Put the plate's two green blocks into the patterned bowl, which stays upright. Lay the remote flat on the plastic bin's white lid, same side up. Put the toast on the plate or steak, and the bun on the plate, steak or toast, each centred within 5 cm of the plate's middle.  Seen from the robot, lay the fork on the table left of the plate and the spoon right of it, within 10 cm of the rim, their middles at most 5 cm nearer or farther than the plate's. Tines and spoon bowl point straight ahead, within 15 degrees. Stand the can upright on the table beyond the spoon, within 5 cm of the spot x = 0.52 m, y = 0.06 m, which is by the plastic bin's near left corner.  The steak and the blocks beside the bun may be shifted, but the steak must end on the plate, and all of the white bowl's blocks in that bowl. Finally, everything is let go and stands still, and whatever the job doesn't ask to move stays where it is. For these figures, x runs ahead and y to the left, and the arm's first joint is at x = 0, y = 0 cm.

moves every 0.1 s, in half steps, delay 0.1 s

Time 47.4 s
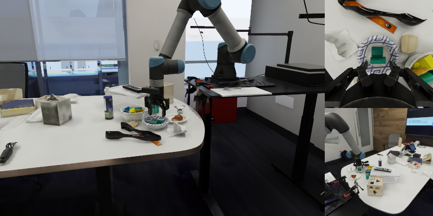C517 R490605564500600500411500545071

R368478499
R365494502
R381504505
R401504508
R435502509
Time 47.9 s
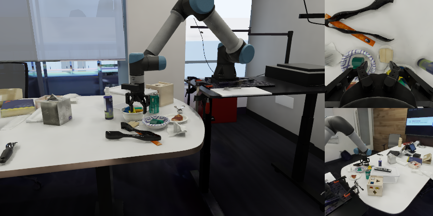C517 R464601562500600500410500543071

R455502510500500500500
R476502511
R485502512
R493502511
R493502511
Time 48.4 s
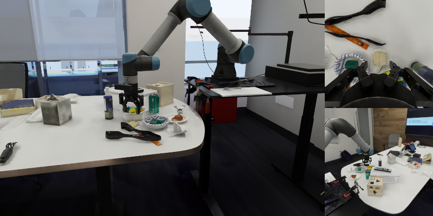C517 R457602562500600500410500543071

R493502511
R496500508
R497500503
hold
hold
